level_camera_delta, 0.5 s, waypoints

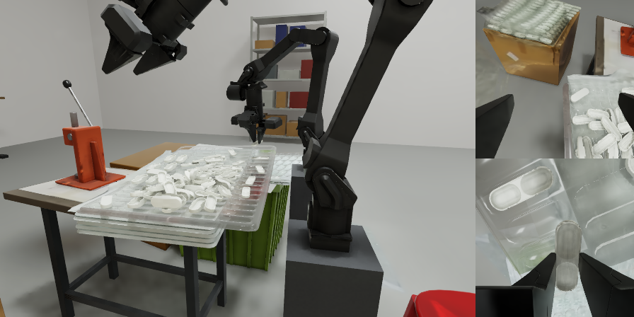R 72 194 1009, 9 99 15, -81 -1 58, 16. L -192 -29 496, -74 66 14, 18 -2 98, 86. Camera 339, 0 25 97, 100 0 0

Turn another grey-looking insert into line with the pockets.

R513499501506586513497 L500500500
